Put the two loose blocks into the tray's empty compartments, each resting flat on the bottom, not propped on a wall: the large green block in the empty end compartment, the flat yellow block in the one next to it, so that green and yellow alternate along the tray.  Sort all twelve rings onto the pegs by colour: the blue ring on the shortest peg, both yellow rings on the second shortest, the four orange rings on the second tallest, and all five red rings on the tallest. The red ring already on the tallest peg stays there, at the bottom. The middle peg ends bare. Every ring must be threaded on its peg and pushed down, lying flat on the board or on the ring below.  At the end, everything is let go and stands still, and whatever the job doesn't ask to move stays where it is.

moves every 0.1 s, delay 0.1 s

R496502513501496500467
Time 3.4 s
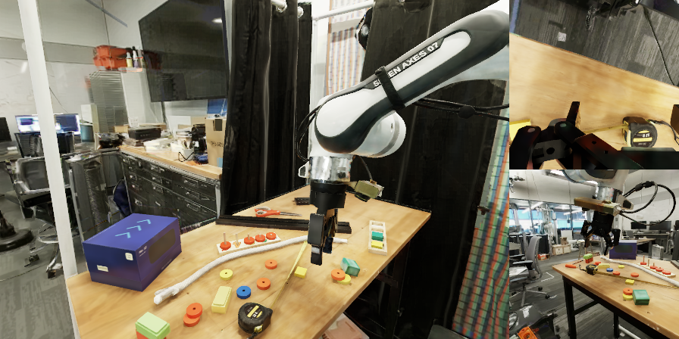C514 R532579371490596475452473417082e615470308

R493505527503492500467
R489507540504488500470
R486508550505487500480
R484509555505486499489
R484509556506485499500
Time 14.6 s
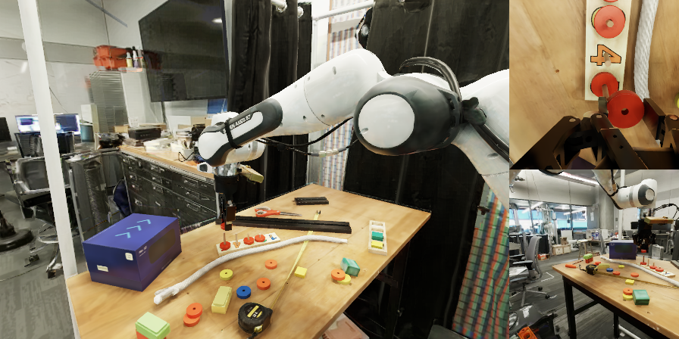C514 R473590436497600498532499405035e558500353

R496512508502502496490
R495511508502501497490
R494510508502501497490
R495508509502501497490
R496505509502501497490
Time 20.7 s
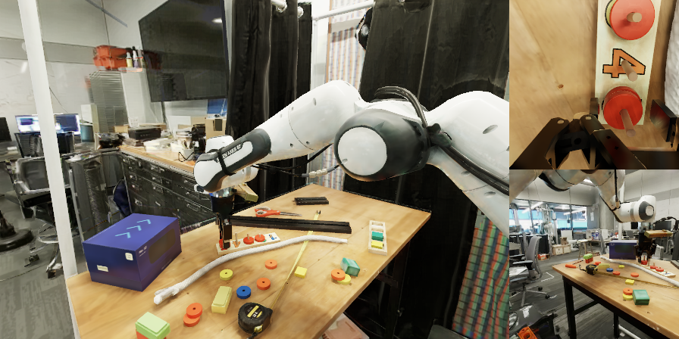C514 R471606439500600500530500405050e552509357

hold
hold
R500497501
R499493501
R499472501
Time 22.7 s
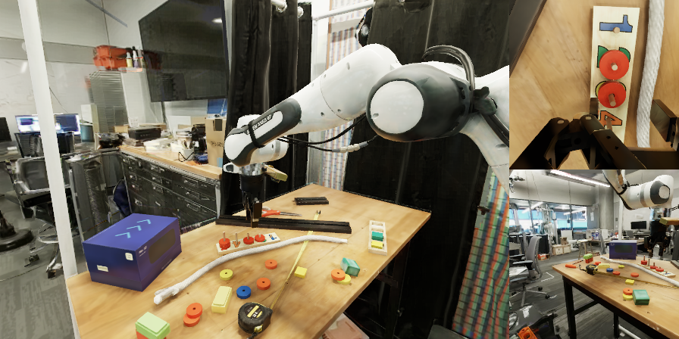C514 R494593446499600499531499405050e565495355

R513504507
R512503507
R511503507
R511503506
R509502506
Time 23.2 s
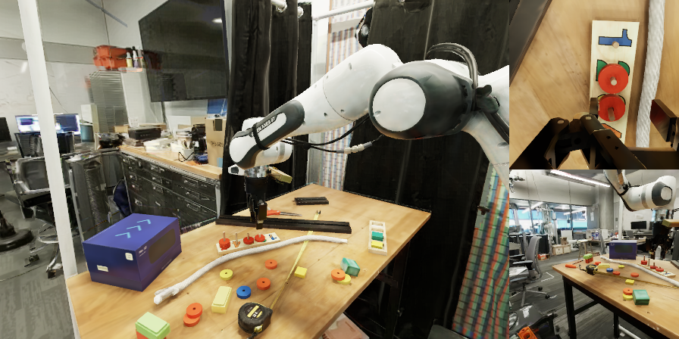C514 R498595447499600499531499405050e566494355

R507501505
R505499505
R503498504
R503498504
R502498505
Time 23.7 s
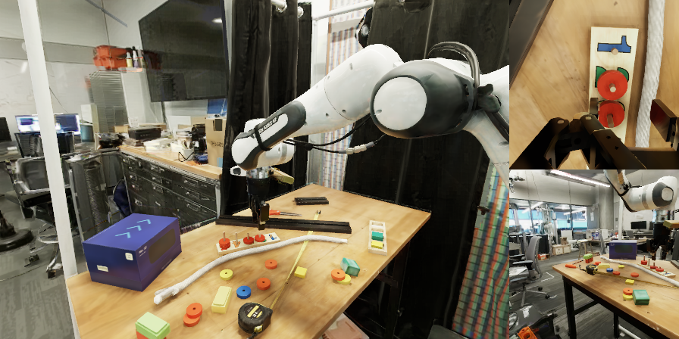C514 R499595447499600499531499405050e567494355

R502499504
R501499503
R500500502
hold
hold
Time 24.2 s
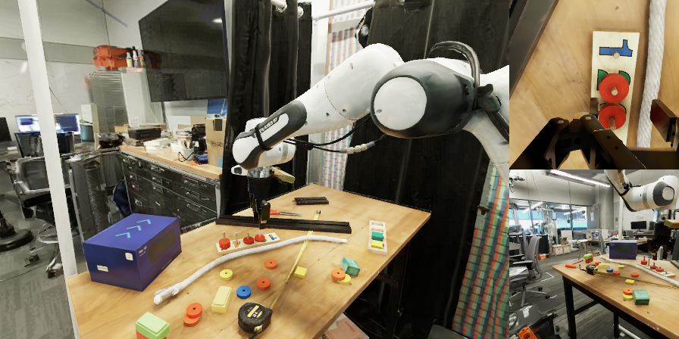C514 R500595448500600499531499405050e567494355

hold
hold
R501500502
R501500502
hold
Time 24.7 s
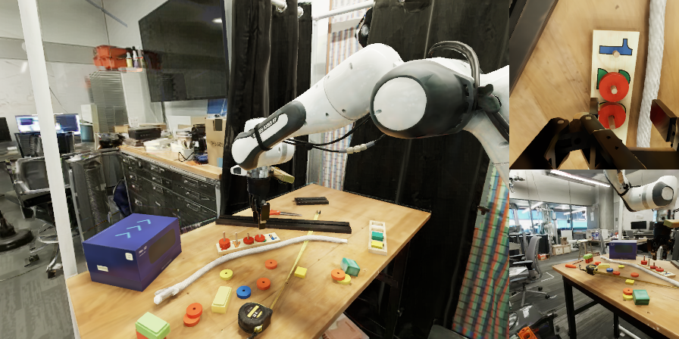C514 R500595448500600500531500405050e566494355

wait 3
R499510502
R498518502500502500500
R498524503
R499526502
R499524501
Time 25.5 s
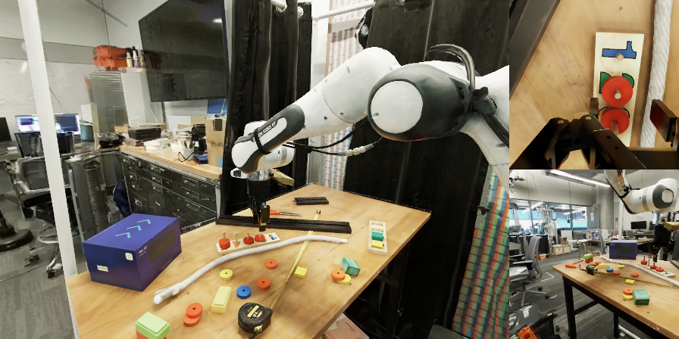C514 R500599449501600500531500405050e565495355

R499520500
R499516499
R499511498
R499510498
R499511497
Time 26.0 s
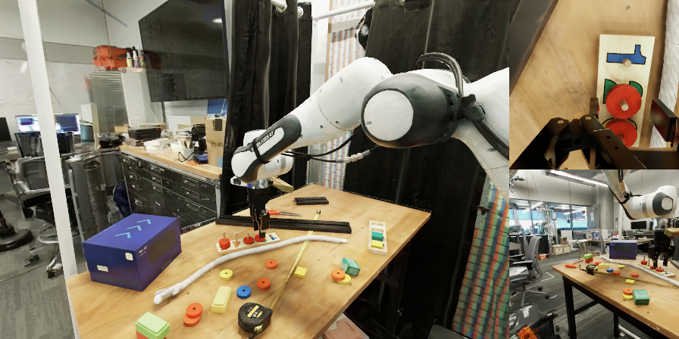C514 R500604449501600501531500405050e564498357

R499510497499502502500
R500510497499502502500
R499509497499502502500
R499508496499502502500
R499507496499502501500
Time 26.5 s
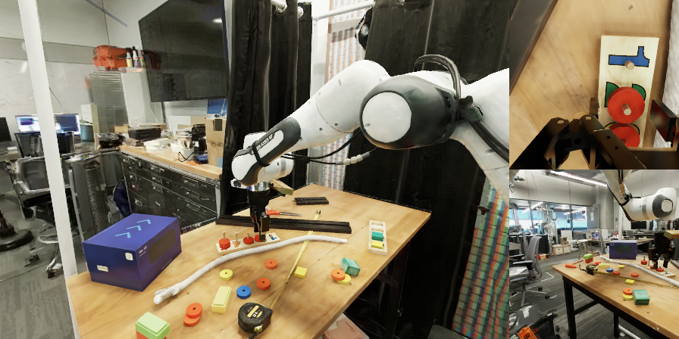C514 R500606450501600501531501405050e564498357

R499506496498502501500
R499505496498502501500
R499505496498502502500
R499504496499502502500
R499504496499502502471
R498503497499502502471
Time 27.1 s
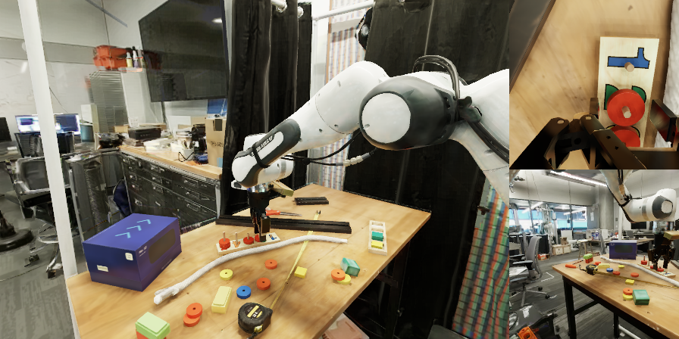C514 R500607449502600501530500405048e564498357

R498501497499501502474
R498499499499501501484
R499500499499500501486
R499499499499500501486
R499499499499500500486
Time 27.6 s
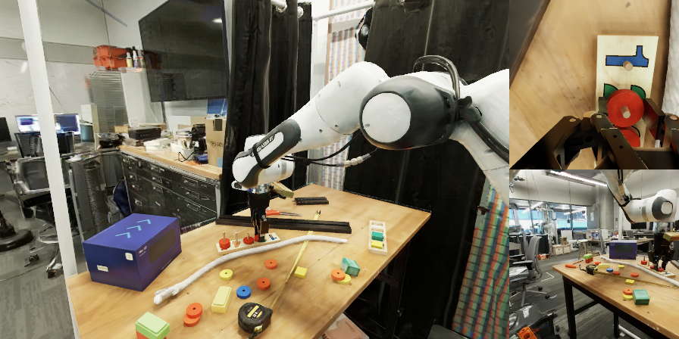C514 R500608449500600500529500404035e564498357

R500500499
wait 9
R503497498
R506495497
R506490498
R506485498
R505481499
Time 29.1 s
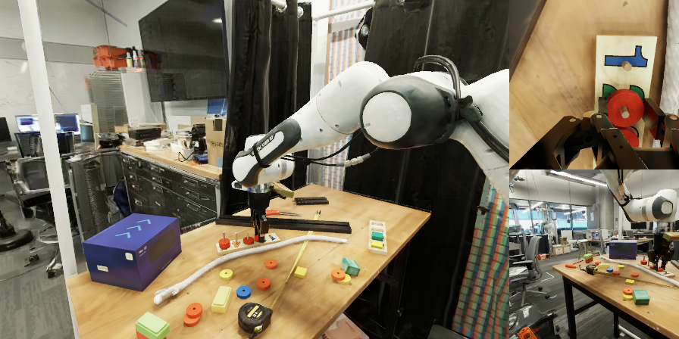C514 R500607448500600499529499404035e564498357

R505478500
R505477501
R505478501
R505478502
R505479503
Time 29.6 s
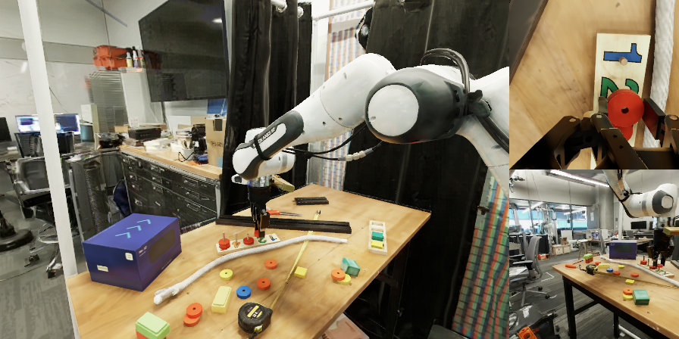C514 R500601447500600498529499404035e565496356

R500468502
R496457501
R485459497
R475467493
R466481489
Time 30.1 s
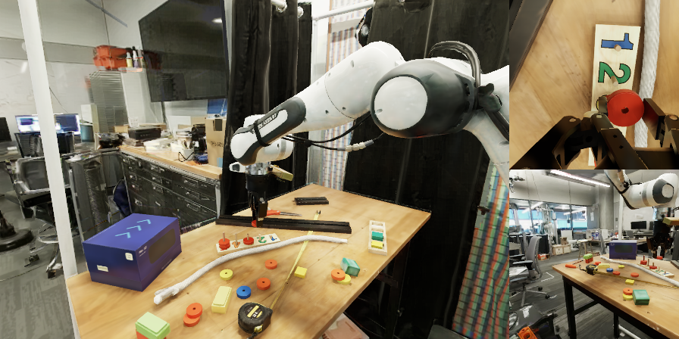C514 R496590446498600498530498405035e566494354

R461492488502501498490
R458498490503501498490
R459501494503501498490
R471501500503501497490
R475502503503502497490
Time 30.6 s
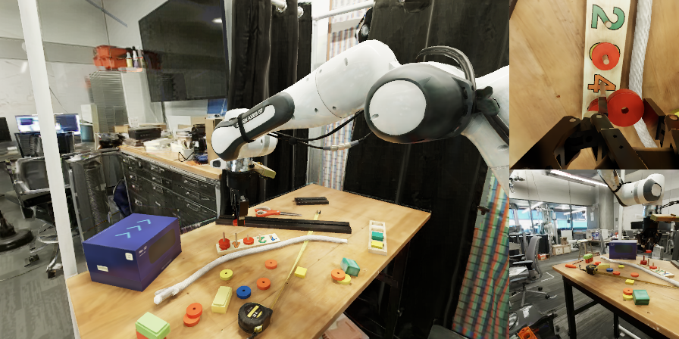C514 R481588438498600497531498405035e562496353

R478502505503502497490
R479502505503502497490
R483501505503501497490
R488505507503501497490
R492507508504501498490
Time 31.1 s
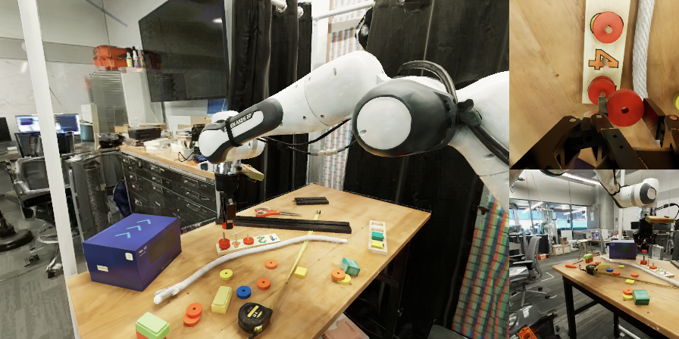C514 R474589437498600497530497405035e558501354

R495509509504502498490
R496509509504502498490
R494508510504501498490
R493508510504501499490
R492508511504501499490
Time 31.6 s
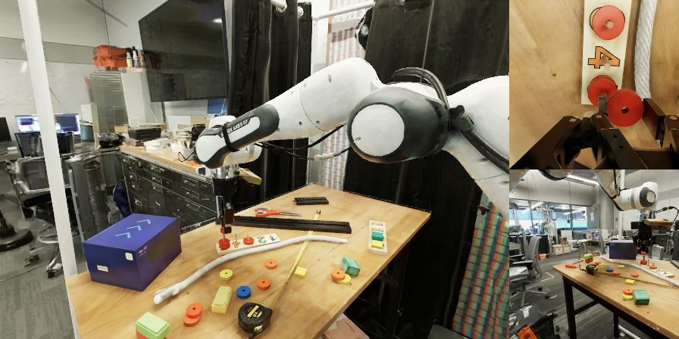C514 R473593437499600496530496405035e556503355

R494505511505501499490
R494503511505501499490
R495500510505501499490
R495499510505501499490
R496499510505501499490
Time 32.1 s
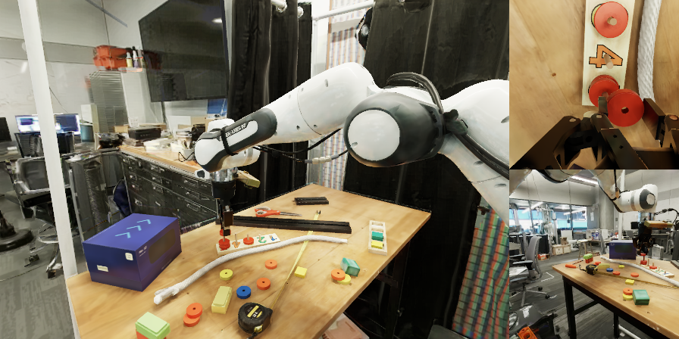C514 R472594437499600496530496405035e555504355

R496499510505502499490
R497500510504501499490
R498501508503501499490
R499501506
R501501504
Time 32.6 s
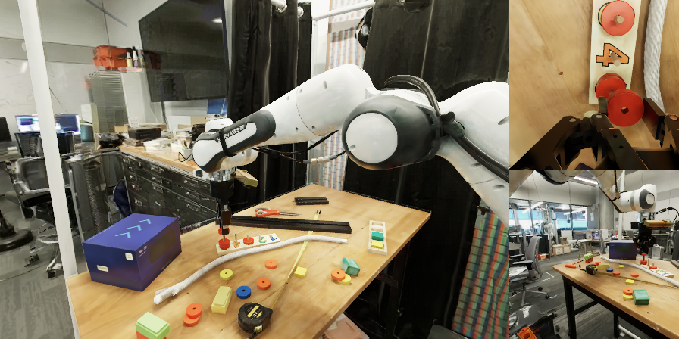C514 R471594439500600499529499404035e555505356

R501500502
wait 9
R499501500
R497503500
R497503500
R497503500
R497503501
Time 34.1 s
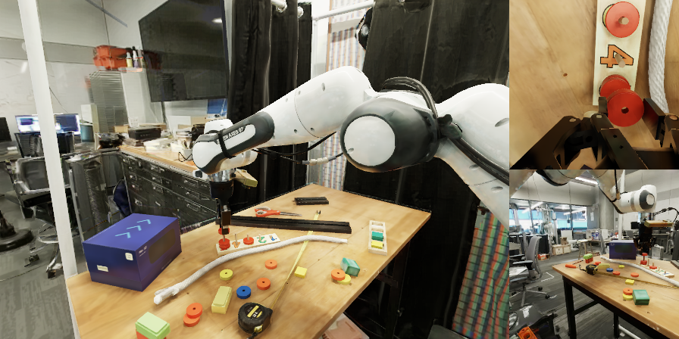C514 R471595439501600500529499404035e554506356

R497502501
R498502501
R499502501
hold
hold
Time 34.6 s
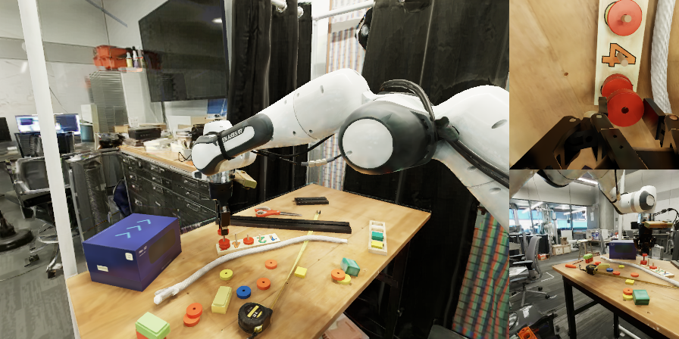C514 R470595440501600500529500404035e554507356

R500500500
R501501499
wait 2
R501502499
R501502499
R501503499
R501504499
R500503499
R500503500
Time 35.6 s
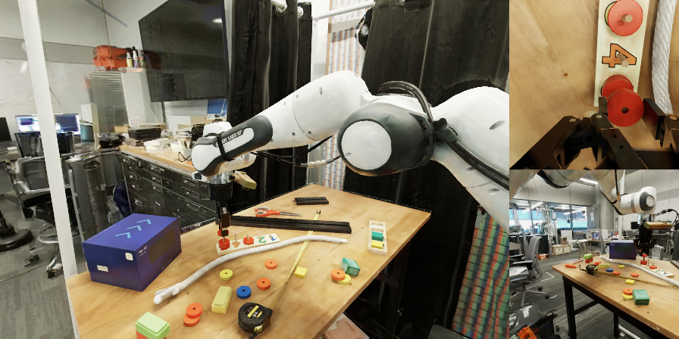C514 R470596440501600499529499404035e553507356

R500501500
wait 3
R500506500
R500512500
R500518500
R501522500
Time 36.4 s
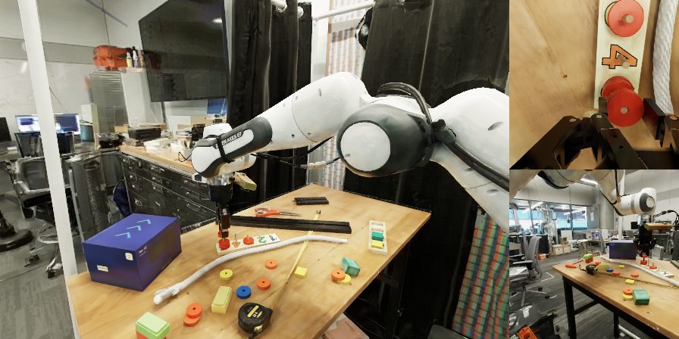C514 R470599440501600499529499404035e553508357

R501517499
R502510498
R501504498500500502515
R501500498500500502515
R502497497500500502515
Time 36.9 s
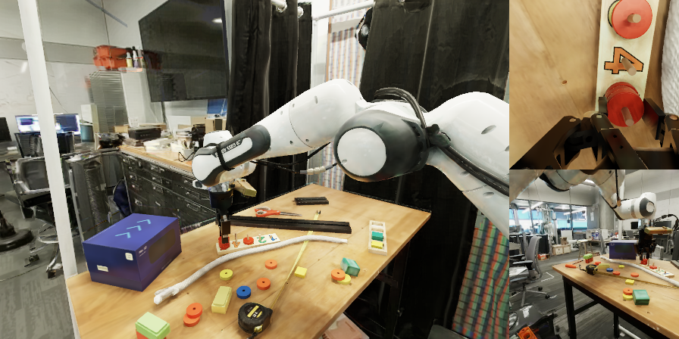C514 R470603440501600500529500404043e552509357

R502492496500500501508
R502474493
R502456490
R501458477
R500467463
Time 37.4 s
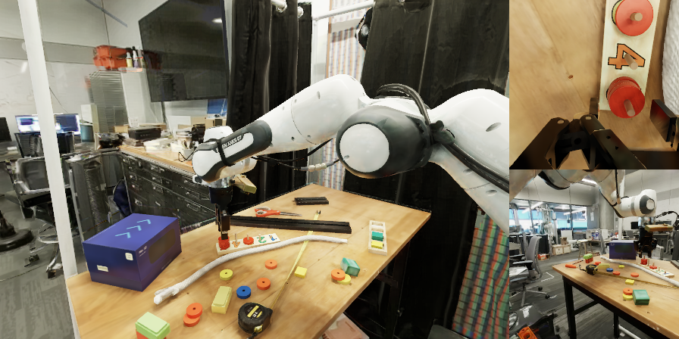C514 R469595441499600502528502404050e553507355

R500482451
R501493444498500498500
R503498443
R504499446
R504498448
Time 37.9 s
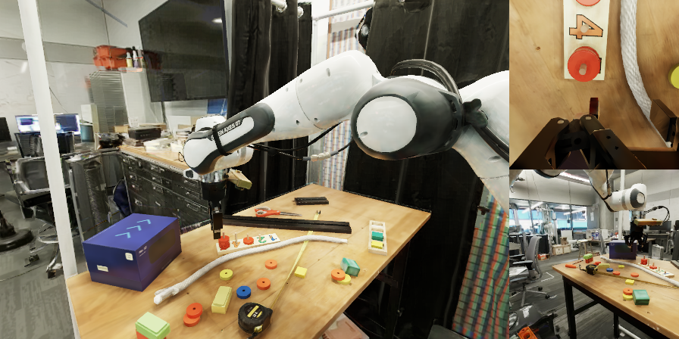C514 R465592425499600499528500404050e555499348

R505497449
R505497449
R505496450
R505497450502500498500
R505497451
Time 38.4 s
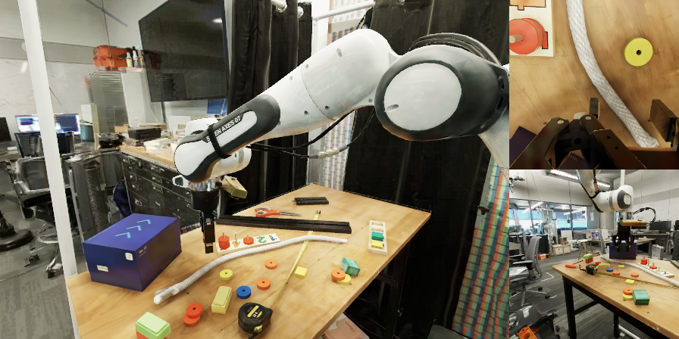C514 R463592407499600498528498404050e558492341

R505497451
R505497452
R505497453502500499500
R505497454
R506497468
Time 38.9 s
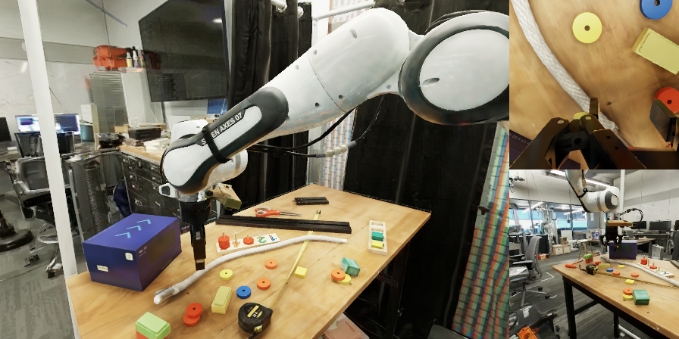C514 R461592389500600497527498404050e560488335

R506499471
R506501474
R506503475
R506502481
R506502484
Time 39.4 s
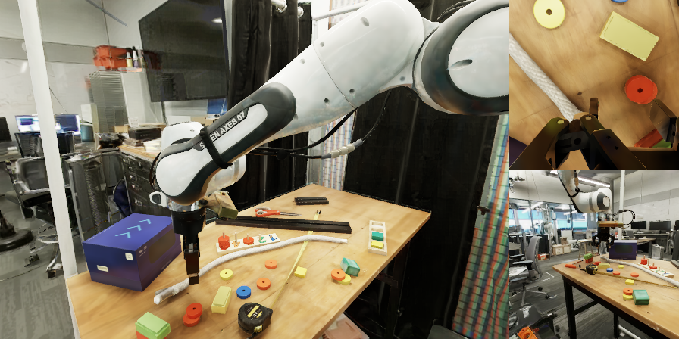C514 R460593380500600497526497404050e561485331

R506503487
R506503488
R506504488
R506503489
R506502489
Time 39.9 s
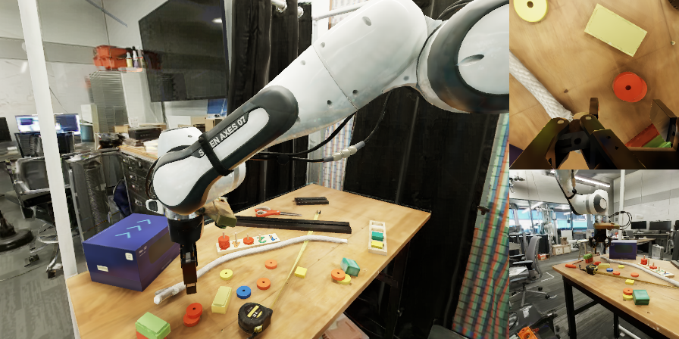C514 R459595376500600497526497404050e561485330

R506502490503500500500
R506501491
R506500493
R506499495
R506498497
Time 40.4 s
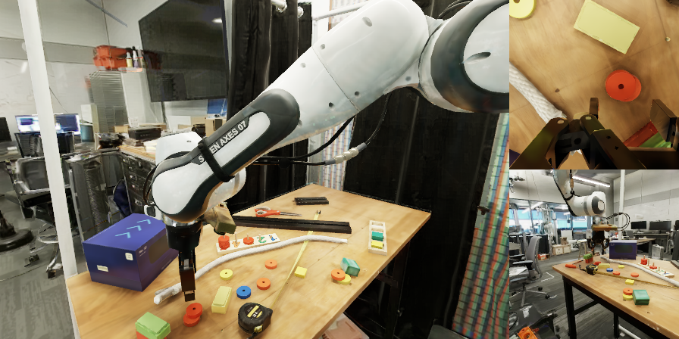C514 R459596373500600498525498403050e561485329

R506497498
R506497498
R506497497
R504498497
R503499498
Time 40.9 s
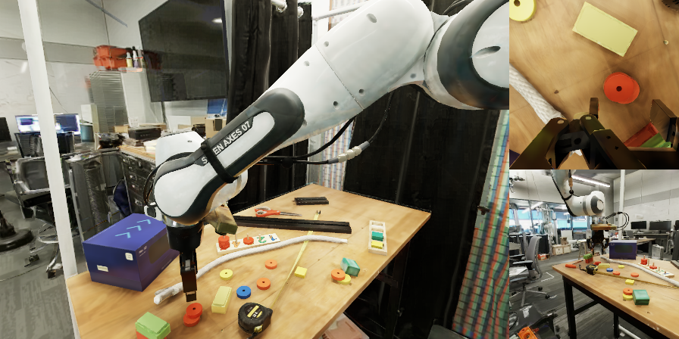C514 R460596373500600500526500403050e562484329

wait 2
R499501502
R499501502
R498501502
R498501502
R498501502
R499500502
R498500502
R498500502
R498511502
R497518502
R497524501
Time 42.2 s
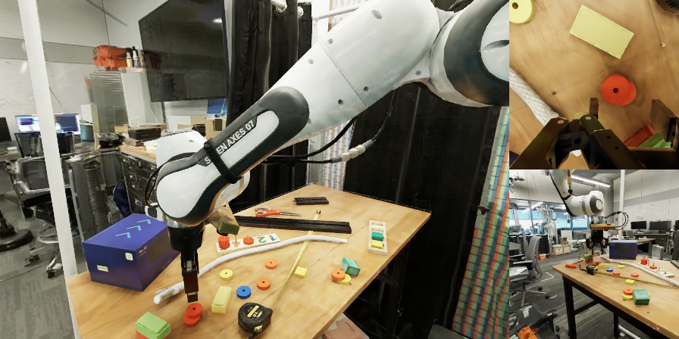C514 R461597373500600500526500404050e562484329

R498525501
R499522500
R500518500
R501514499
R501509499
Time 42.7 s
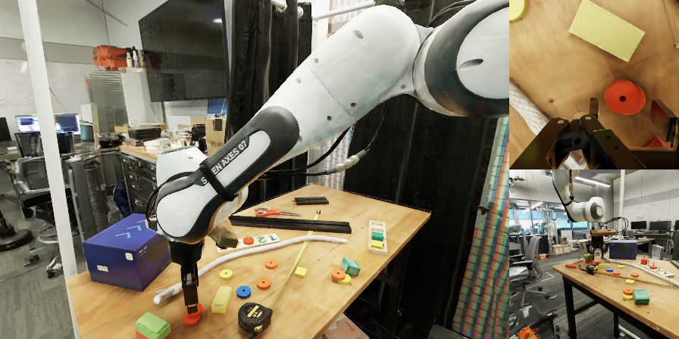C514 R460604373500600500526500404050e559486330

R501509499
R501509499
R501508499
R502508499
R502507499
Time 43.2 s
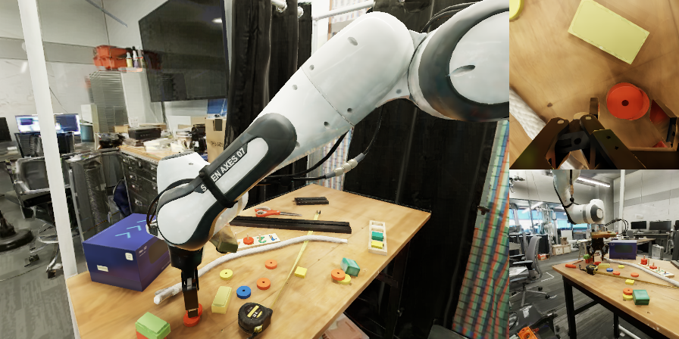C514 R460606373500600500526500404050e558487330

R502506499
R501505499
R501504499
R501503499
R501503499
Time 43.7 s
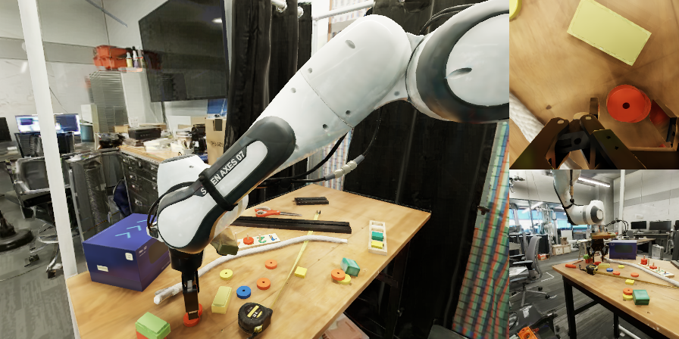C514 R460607373500600500526500404050e558487330

R501503499
R501503499499500500470
R501502499499500500470
R501501498499500500473
R500500498499500500483
R500500498499500500486
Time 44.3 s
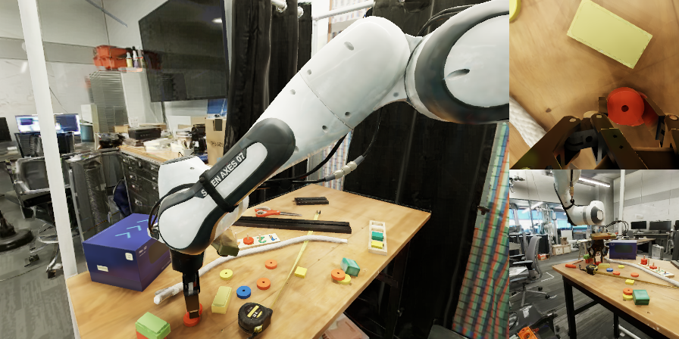C514 R460608373501600500526500403035e558488330

R500500498499500500486
R500500498499500500486
R500500498
R500500498
R500500498
R500500498
R500500498
R500500498
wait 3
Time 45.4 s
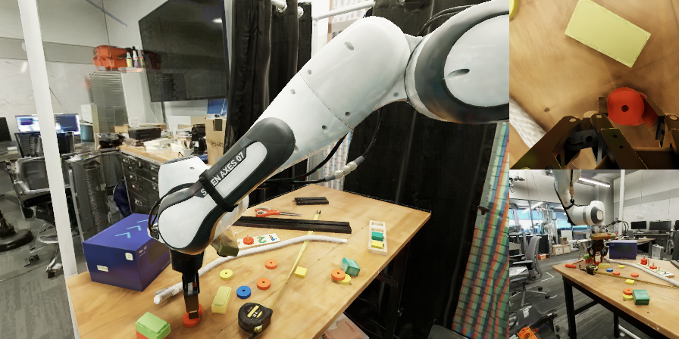C514 R460608373500600500526500403035e558487330

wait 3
R501477501
R501455501
R502443507
R503437514
R505448525
R507462533
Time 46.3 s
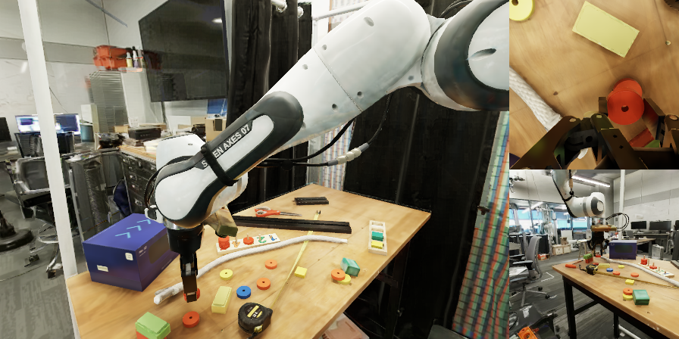C514 R460593375500600499526499404035e562484330

R508478541
R508488545
R507493548
R504496549
R502497550
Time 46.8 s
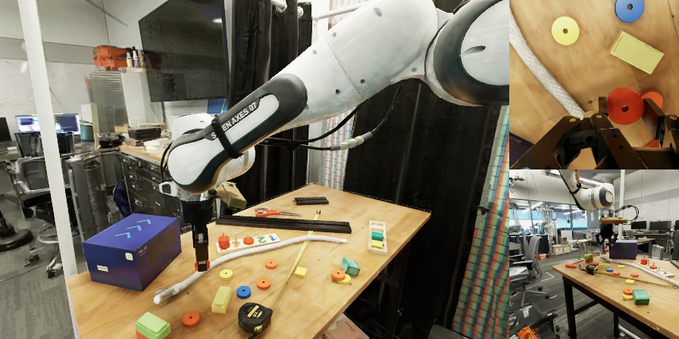C514 R465588390499600499526500404035e564484333

R501498551
R501497551
R501497551
R501497552
R501497552
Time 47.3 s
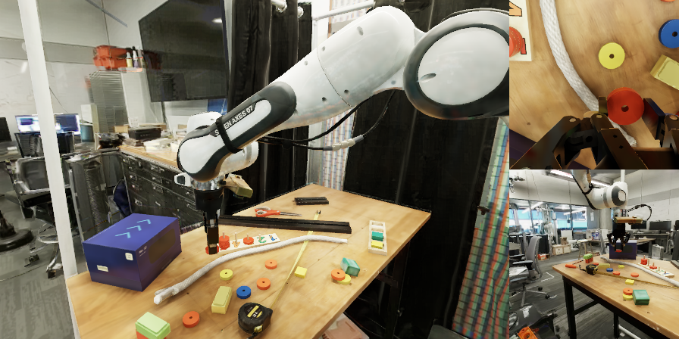C514 R468588407499600499526499403035e562488339

R501497552
R501497552
R501497552
R501497551
R499497539
